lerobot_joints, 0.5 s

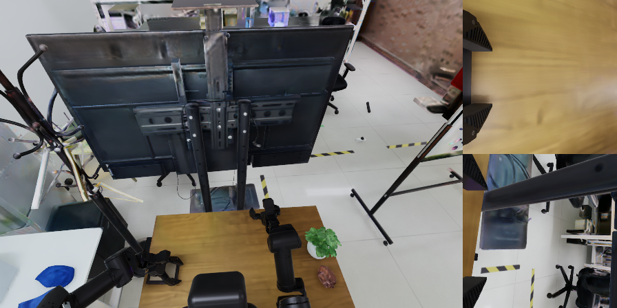R joints -15 -10 -3 -125 -10 79 5, 587 -245 140, 81 10 -58, 13 -99 1, 108. L joints -38 83 -67 -117 27 10 -47, 302 208 20, -1 -60 -80, -100 3 -1, 72. Camera -70 -36 1243, 70 -4 -71, -6 -100 0
{"right_j1.pos": -14.7, "right_j2.pos": -9.9, "right_j3.pos": -2.7, "right_j4.pos": -125.3, "right_j5.pos": -10.5, "right_j6.pos": 79.0, "right_j7.pos": 4.6, "right_grip.pos": 100, "left_j1.pos": -38.0, "left_j2.pos": 83.1, "left_j3.pos": -67.3, "left_j4.pos": -116.9, "left_j5.pos": 27.4, "left_j6.pos": 9.7, "left_j7.pos": -47.1, "left_grip.pos": 67}

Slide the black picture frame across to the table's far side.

{"right_j1.pos": -14.7, "right_j2.pos": -9.9, "right_j3.pos": -2.7, "right_j4.pos": -125.3, "right_j5.pos": -10.5, "right_j6.pos": 79.0, "right_j7.pos": 4.6, "right_grip.pos": 100, "left_j1.pos": -36.9, "left_j2.pos": 86.1, "left_j3.pos": -67.7, "left_j4.pos": -111.1, "left_j5.pos": 27.4, "left_j6.pos": 1.7, "left_j7.pos": -49.9, "left_grip.pos": 67}
